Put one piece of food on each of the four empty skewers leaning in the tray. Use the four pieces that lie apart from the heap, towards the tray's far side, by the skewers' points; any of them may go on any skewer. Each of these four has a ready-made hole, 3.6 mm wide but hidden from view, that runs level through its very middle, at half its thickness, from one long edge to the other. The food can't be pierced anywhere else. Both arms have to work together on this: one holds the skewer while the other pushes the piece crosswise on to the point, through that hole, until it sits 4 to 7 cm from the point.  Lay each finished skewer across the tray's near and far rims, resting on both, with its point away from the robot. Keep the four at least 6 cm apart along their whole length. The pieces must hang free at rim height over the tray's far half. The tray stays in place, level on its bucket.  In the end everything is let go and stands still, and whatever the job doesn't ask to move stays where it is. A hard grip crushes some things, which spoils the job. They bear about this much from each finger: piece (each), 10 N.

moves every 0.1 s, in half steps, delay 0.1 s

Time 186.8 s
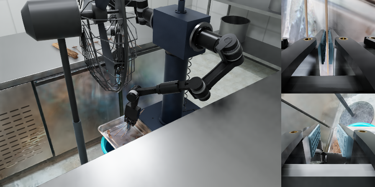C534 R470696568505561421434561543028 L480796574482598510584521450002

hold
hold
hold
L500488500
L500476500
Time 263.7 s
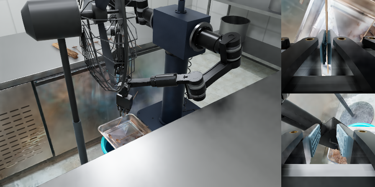C534 R470696568505561421434561543027 L474760568492596528590519460001

L504476491503496492500
L505478489503496492500
L503476488502496494500
L503474488502496494500
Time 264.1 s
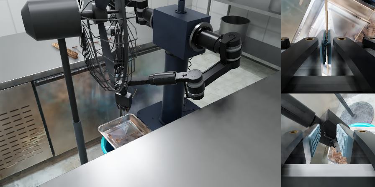C534 R470696568505561421434561543027 L475755566496595530592515463001

L502476489502496494500
L504478491500496493500
L505476489501496491500
L503476488502496494500
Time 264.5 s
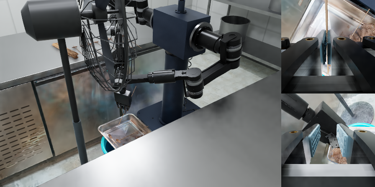C534 R470696568505561421434561543027 L476750563501595530593510466001

L502476489502496494500
L505476489502496494500
L503476488502496494500
L503476488502496494500
